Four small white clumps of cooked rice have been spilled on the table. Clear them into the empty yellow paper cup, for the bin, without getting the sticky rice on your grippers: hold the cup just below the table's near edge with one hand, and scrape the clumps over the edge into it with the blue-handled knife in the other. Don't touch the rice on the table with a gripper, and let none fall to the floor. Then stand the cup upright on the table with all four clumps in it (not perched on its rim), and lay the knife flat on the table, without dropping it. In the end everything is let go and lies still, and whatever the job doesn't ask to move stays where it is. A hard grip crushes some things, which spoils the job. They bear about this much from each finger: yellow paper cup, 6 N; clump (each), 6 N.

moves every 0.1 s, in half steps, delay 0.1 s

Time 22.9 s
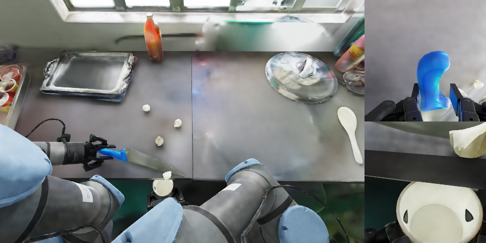C561 R476706290483550585598500519074 L427676314565571529527443578043

L497500481
L496496483
L497492486
L498482488500500496490
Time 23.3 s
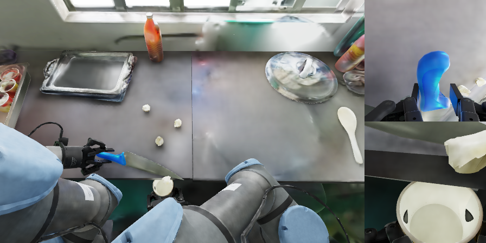C561 R476706290483550585598500519074 L426675311565571529527443578043

L501474498499500493490
L500468504499500493490
L498468506498500495490
L500470504498500495490
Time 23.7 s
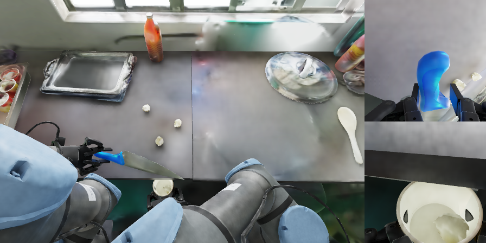C561 R476706290483550585598500519074 L427671311568568528525443578043

L500468506498500495490
L500480504
L499490502
hold
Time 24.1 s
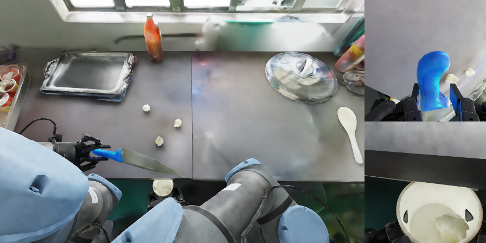C561 R476706290483550585598500519074 L427667311569567528524443579043

hold
R494500500
R482498501
R476498501
R484498502
R494500500
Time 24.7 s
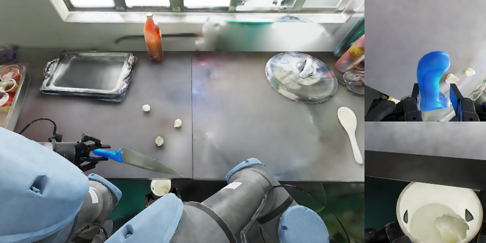C561 R473705290483550585598500519074 L427667311569567528524443579043

hold
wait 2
L494502509500498500490
L482508527498490499490
L466514553497480501490
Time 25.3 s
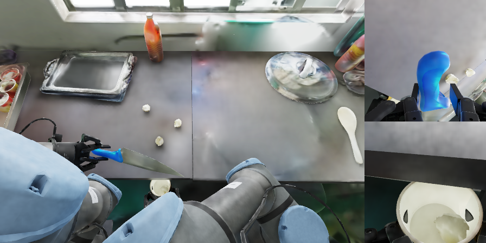C561 R473705290483550585598500519074 L425668314568567530521444580043

L453516574497472501490
L450514586499468502490
L453512589501466498490
L462508584501470496490
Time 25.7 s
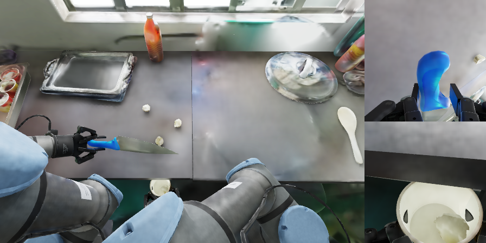C561 R473705290483550585598500519074 L417670329561567542505444583043

L470506570502476494490
L481502546503484497490
L492500520503492499490
L500500506
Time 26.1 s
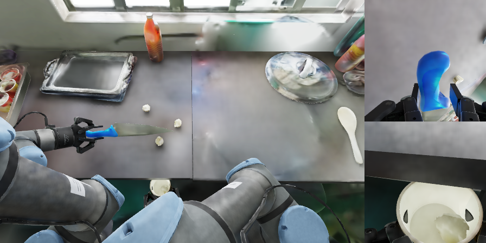C561 R473705290483550585598500519074 L413671336558566549496443582043

hold
hold
hold
hold
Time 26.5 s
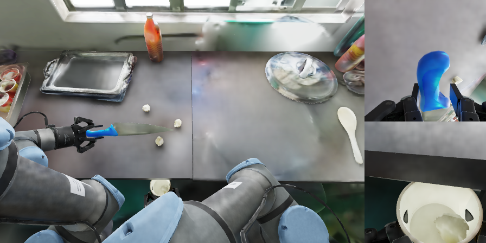C561 R473705290483550585598500519074 L414671336558566548496443582043

L500508500499500504490
L498518499499500508490
L498524499498500510490
L500524500500500511490
L501518496499500508490
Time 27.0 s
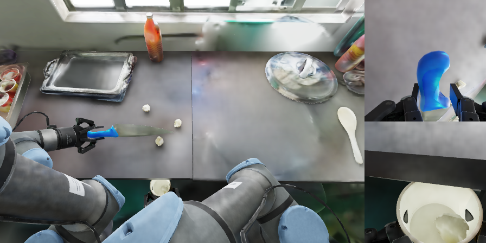C561 R473705290483550585598500519074 L413674336554569548499443582043

L502516490500500506490
L502508479499502502490
L504504474501504503490
L506500470500508500490
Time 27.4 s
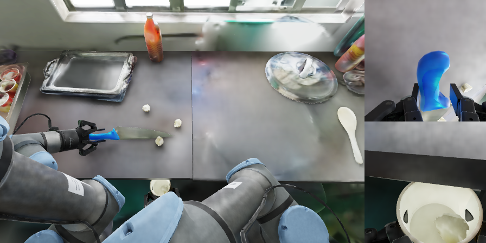C561 R473705290483550585598500519074 L414676333553570547502443582043

L507500473500512500490
L507500473500514500490
L504498474501514503490
L505498472499514502490
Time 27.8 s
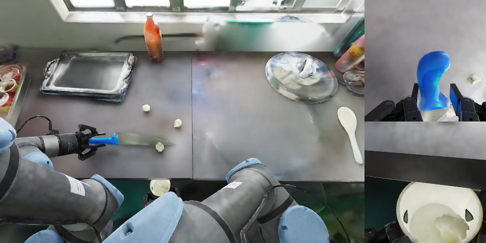C561 R473705290483550585598500519074 L416676328557570543509443582043

L505500472500514500490
L503500471500516500490
L502500473502514501490
L500498472499516502490
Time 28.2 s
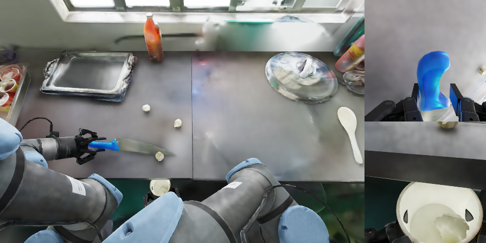C561 R473705290483550585598500519074 L417676323560570538516443581043

L500498472500514500490
L499498470500514500490
L499500470502510501490
L497500471
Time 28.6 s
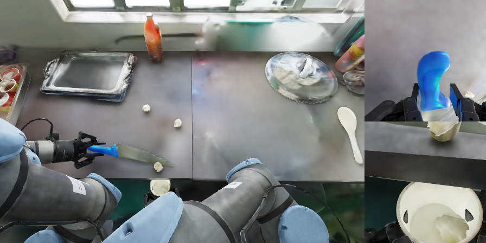C561 R473705290483550585598500519074 L417676318563570533522443579043

L495500470
L496500468
L496500468
L496500468
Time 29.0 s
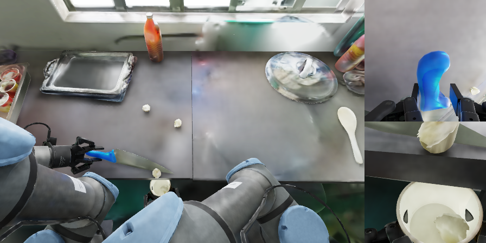C561 R473705290483550585598500519074 L416676312563570532523443579043

L494500472
L497500480
L498496484
L498492484499500497490
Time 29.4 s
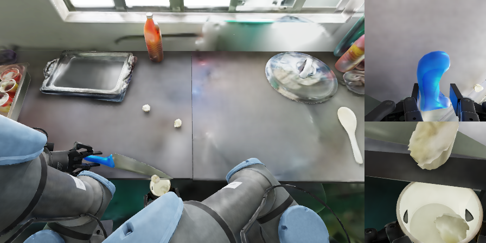C561 R473705290483550585598500519074 L415676308563570532523443579043

L499494487
L498486495
L499476502499500497490
L499468504498500495490
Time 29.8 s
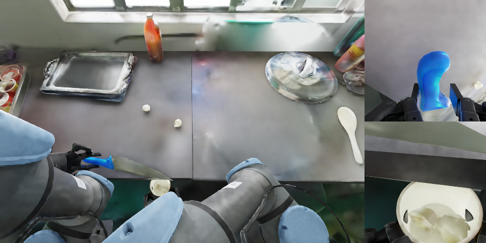C561 R473705290483550585598500519074 L415673307564570532522443579043

L500468506499500493490
L500468506499500493490
L500468506499500493490
L499480504
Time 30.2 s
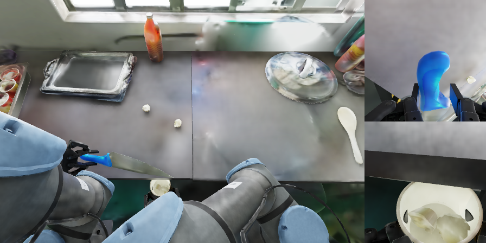C561 R473705290483550585598500519074 L416667308568566531519443580043

L497490501
hold
hold
hold
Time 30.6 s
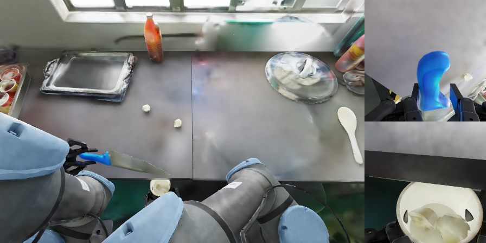C561 R473705290483550585598500519074 L416667308568566531519443580043

hold
R499500487
R500500463
R498500452
R498498467
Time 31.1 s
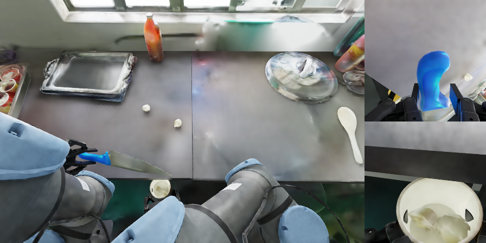C561 R474706286483550585598500519074 L415667308568566531519443580043

R498498488
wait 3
L498502506
L493504519497498503490
L485508542496494505490
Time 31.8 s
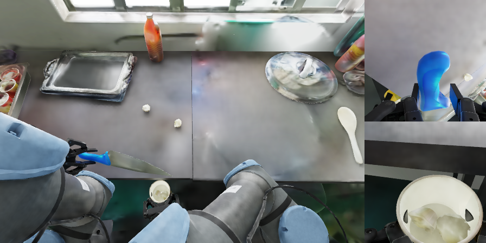C561 R473705284483550585598500519074 L415667309568567531519443580043

L483512564495490507490
L486514587496488505490
L494512605496488505490
L507508621497488503490
